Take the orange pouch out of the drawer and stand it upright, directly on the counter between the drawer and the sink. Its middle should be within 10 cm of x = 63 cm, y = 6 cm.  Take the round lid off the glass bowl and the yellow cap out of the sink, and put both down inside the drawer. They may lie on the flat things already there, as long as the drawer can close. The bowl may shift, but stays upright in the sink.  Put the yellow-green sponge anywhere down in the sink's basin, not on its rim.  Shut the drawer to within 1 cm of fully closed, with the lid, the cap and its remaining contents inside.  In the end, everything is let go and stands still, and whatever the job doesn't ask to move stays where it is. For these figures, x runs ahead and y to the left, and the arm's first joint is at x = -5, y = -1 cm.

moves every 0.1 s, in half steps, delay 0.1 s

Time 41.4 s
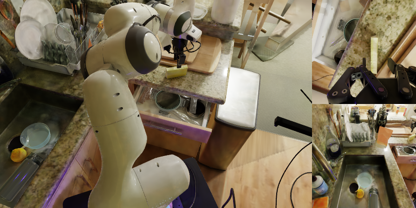C552 R529691460500600499480501598057e479591357

R505570506
R506564508504496500500
R506548508504496500500
R507540510504496500500
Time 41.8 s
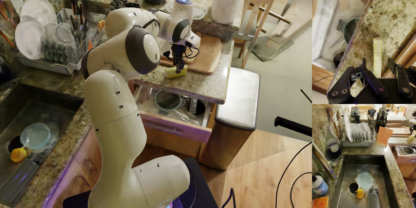C552 R529699459500600497481503598057e479594359

R507536510506496499500
R505534511507496501500
R505536511507496501500
R506536508504496500500
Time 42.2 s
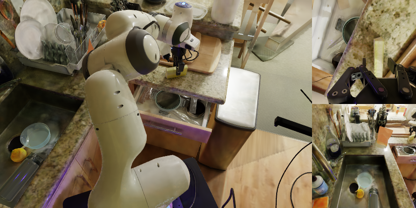C552 R529702459500600498481502598057e478596360

R506536508504496500500
R506534508504496500500
R505528511506496499460
R505522511506496499460
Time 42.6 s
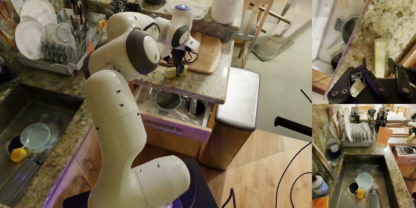C552 R529705459500600497481503598056e478597360

R505518511507496501460
R504516509505496502460
R506514508505496502465
R506514508504496500475
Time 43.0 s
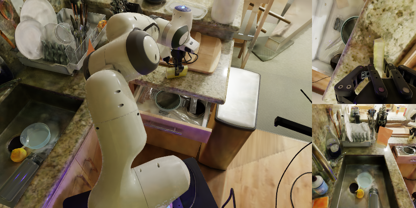C552 R529705459500600498480502598020e478597361

R505514506504498500484
R504512503502498499489
R503510501502500499489
R502506499502500499489
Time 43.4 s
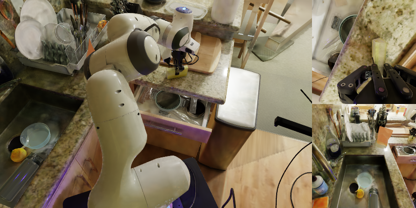C552 R530706460500600499479500598011e479598361

R502506499
R500506500
R499506498
R499506498
R499506498
R499506498
R499506498
R499506498
R499506498
R499506498
R498506496
R498506496
R498506496
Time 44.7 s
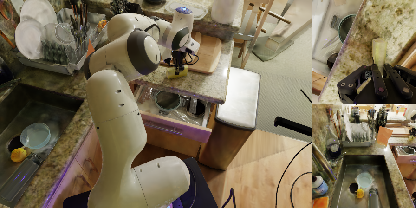C552 R530707460500600500479500598011e478597360

R498504496
R498506496
R498506496
R498506496
R478468484498498501490
R457432472498496501490
R432430458498490501490
R413432443497486499490
R412446432497484499490
R414460427497482499490
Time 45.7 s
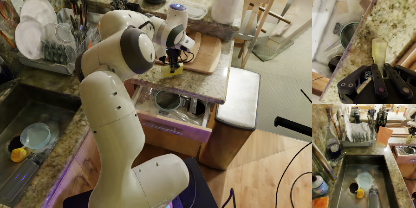C552 R521701458499600501475499597011e475593356

R418470422497482499490
R426474423497482499490
R424474424497482499490
R422472425497482499490
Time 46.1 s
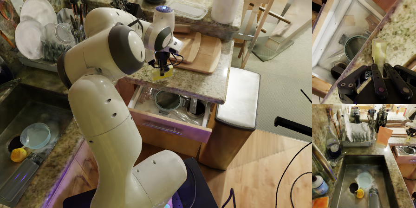C552 R508700451500600501466499594011e469586349

R425472426497482499490
R423472427498482501490
R423474427498482501490
R426474430498484501490
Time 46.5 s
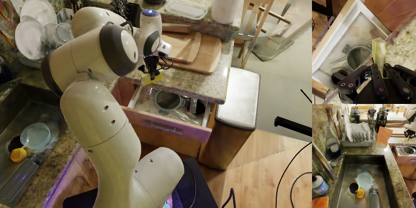C552 R496700444500600501457499591011e465580341

R426474430498484501490
R425474430496484502490
R427476431496484502490
R426476432498486501490
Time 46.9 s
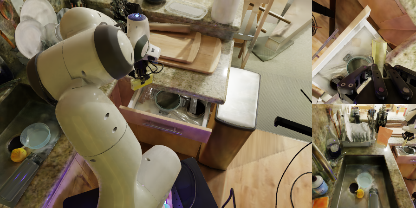C552 R484700437500600501448499586011e464576334

R426476432498486501490
R428476433497488499490
R426476434498488501490
R425478435498488501490
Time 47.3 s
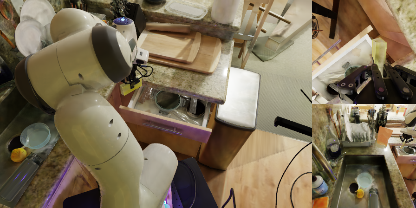C552 R471700429500600501440500580011e464572328

R428480438498488501490
R426480439498488501490
R426480441498488501490
R427480445498488501490
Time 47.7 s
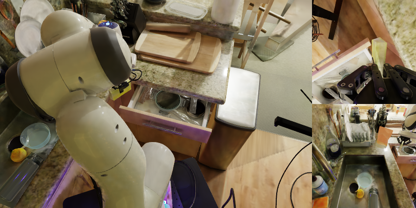C552 R459699422500600501433499574011e464569322

R424482447498488501490
R420484448497486499490
R421486450497486499490
R420486453497486499490
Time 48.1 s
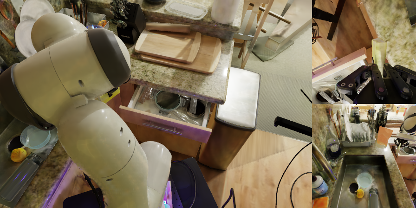C552 R446699416500600501427499568011e464568319

R419488456499486498490
R423488458500486500490
R420486462499486498490
R418486465499486498490
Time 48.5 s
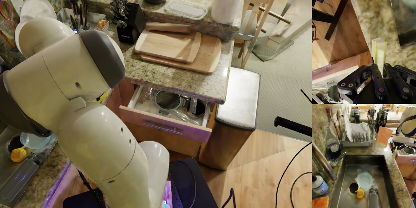C552 R433700410500600501420499560011e462568316

R420484471499486498490
R418486479499486498490
R416488484498486496490
R418492488498486496490
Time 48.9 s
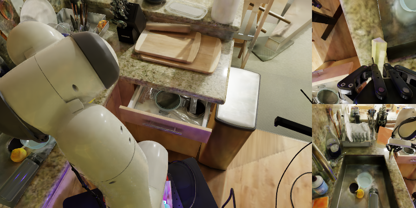C552 R419699405498600501415498552011e459568315

R414496490497484495490
R411498489497484495490
R414498490496484493490
R414506490495482494490
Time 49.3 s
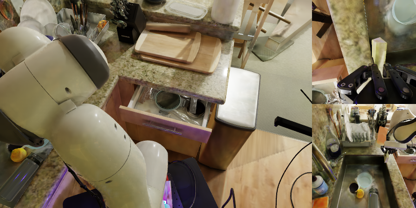C552 R406699403498600502410497544011e455570314

R412516490496478496490
R418520492496478496490
R429540493496482496490
R440558497495488494490
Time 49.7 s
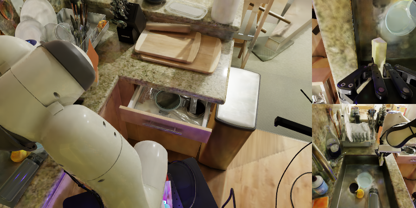C552 R393702401498600502406497534011e448574314

R451564500496492496490
R466576508496496496490
R478584513
R486584516
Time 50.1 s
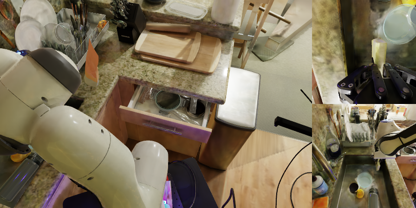C552 R386713398499600500404499529011e441581316

R490586516
R492588515
R491584513
R491576513
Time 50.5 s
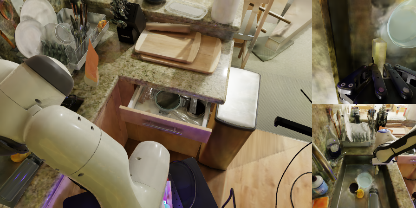C552 R386727399500600500404500529011e435589320

R488562513
R488548513
R488536513
R488526513
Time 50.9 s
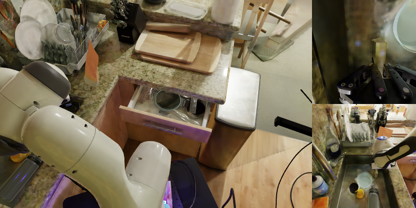C552 R386738399501600500404501529011e431596323

R488514513
R488510511
R489508510
R488510508
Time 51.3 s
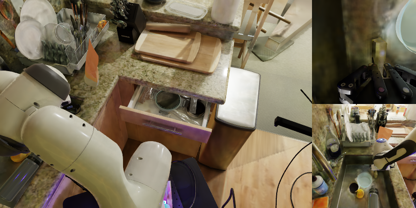C552 R386742399501600500404501529011e429598324

R491512509
R491514509
R489508510
R489502510498500501534
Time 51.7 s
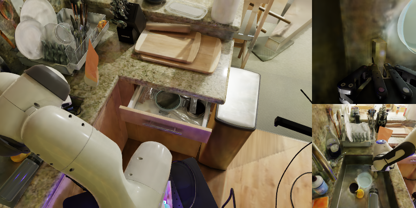C552 R386745399501600500404501529011e429600325

R489498510500500500534
R491498509500500500532
R491496509498500501523
R490494507498500501514
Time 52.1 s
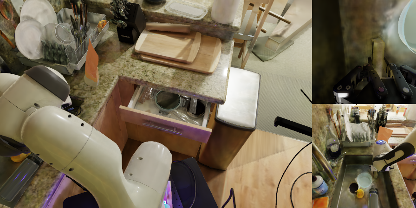C552 R386745399501600500404500529035e428601325

R492494506498500501505
R495496503
hold
hold
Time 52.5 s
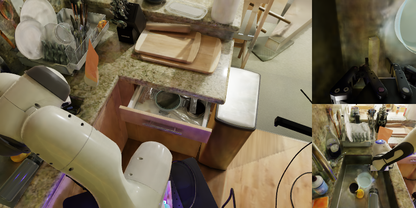C552 R384745401500600501404500529045e428601325

R503500496
hold
hold
hold
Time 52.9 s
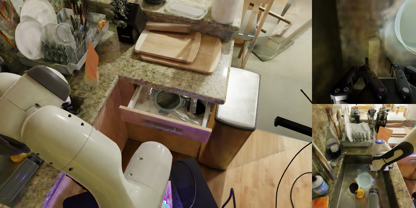C552 R384745400500600500404500529045e429601325

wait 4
R503454501
R503410501
R491378491500502500500
R481362476500506500500
R467394452501520497508
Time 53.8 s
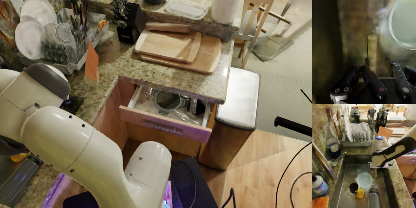C552 R382736402499600499404499529045e430597323

R458432434501536497508
R451470424502544495511
R446492424503548492505
R462498443503538492500
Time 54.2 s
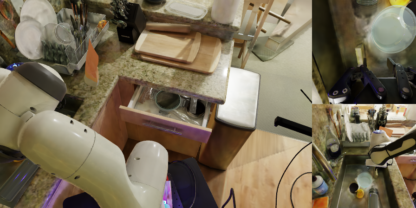C552 R373725394497600499410498543056e431592317

R460498451504540494506
R453500456504542494506
R460500469503536496500
R448502463503538496506
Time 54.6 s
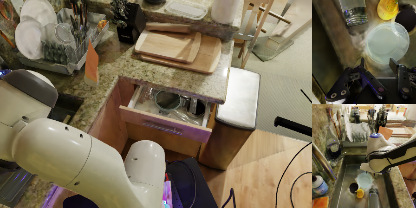C552 R366725385499600499419500558065e429592311

R441502458503542496506
R450502467503538496505
R443502462503540496505
R436504458503542496506
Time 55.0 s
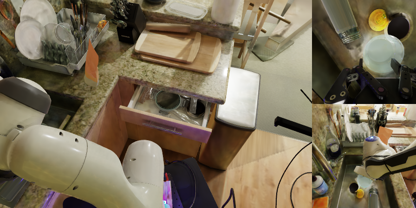C552 R358725379499600498429500571071e426594307

R447504466503536496500
R444504465505538497506
R447504466505538497506
R448502468504536496500
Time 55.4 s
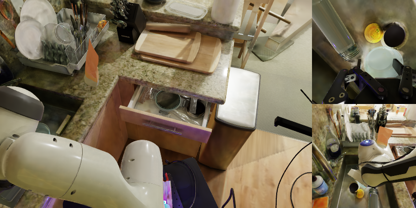C552 R349725372499600498442501581080e424597303

R462502479503528496500
R467502483504524498506
R471502488504524498506
R474502488504522498500
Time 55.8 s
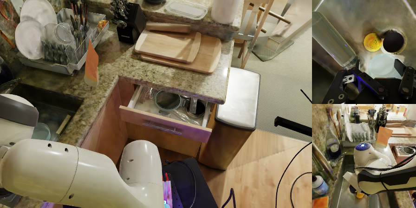C552 R343725367499600498452501588086e422600301

R476500488504520498500
R477500489504518498500
R479500490503518496500
R482500491503516496500
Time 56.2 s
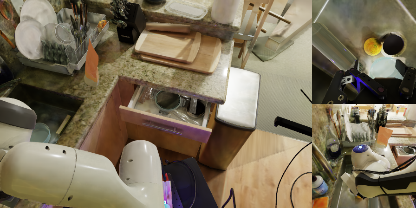C552 R340725365499600498458501591088e421601300

R482502491504516498500
R484502495504516498500
R489502496504512498500
R493500499504510498500
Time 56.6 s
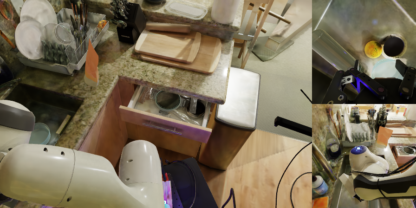C552 R338725364499600498462501592088e420602299

R496500502504508498500
R496498502504508498500
R498498501504508498500
R498500501504508498500
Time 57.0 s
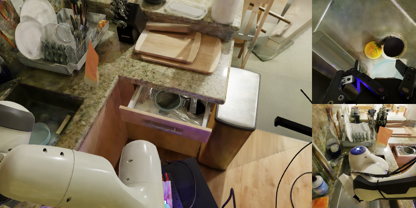C552 R337725363499600499463501593088e420603299

R498500501504506498500
hold
hold
hold
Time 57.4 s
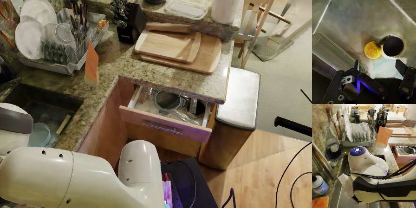C552 R337725363500600500466500594088e419603298

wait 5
R500530500
R498560501
R496572502
R492586502
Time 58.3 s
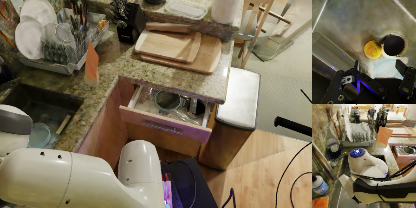C552 R338728364502600500466500594088e418605298

R487584505
R485576505
R485564505501498506500
R483542506499498507500
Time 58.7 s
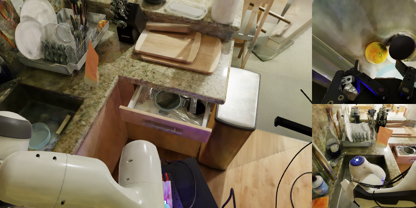C552 R339740363503600500467501594088e416612298

R482532505499498507500
R482528505499498507500
R484526504499498507500
R486528503499498507500
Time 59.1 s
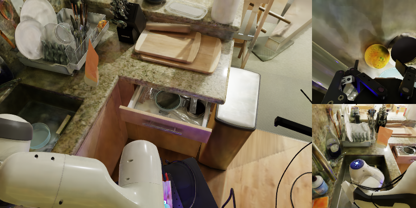C552 R339745364504600500467501594088e414616299

R486528503499498507500
R486526503499498507500
R486526503499498507500
R486522503499498507500
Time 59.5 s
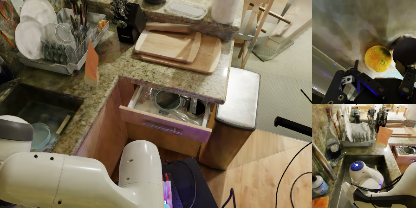C552 R339748363504600500467501594088e414618300

R486516503499498507500
R486510503499498507500
R487506502500498509500
R487504502500498509500
